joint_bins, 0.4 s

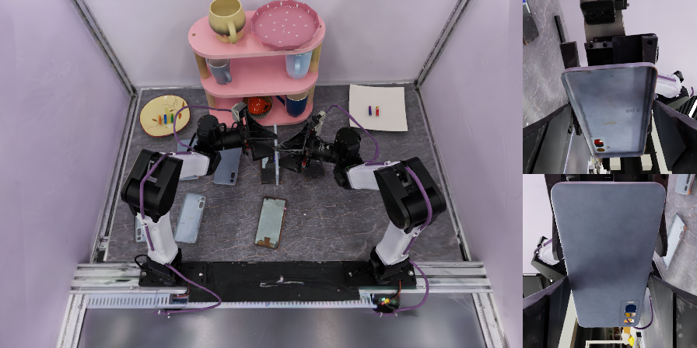R joints 20 101 41 59 -55 88, 304 -20 201, 24 97 1, 1 0 -100, 80. L joints -21 110 54 54 60 -85, 341 2 199, 17 -99 -1, -5 -1 100, 85. Camera -166 -2 989, 46 4 -89, 0 -100 -4

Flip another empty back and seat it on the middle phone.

120 130 139 97 136 117 201 151 118 120 112 136 145 255
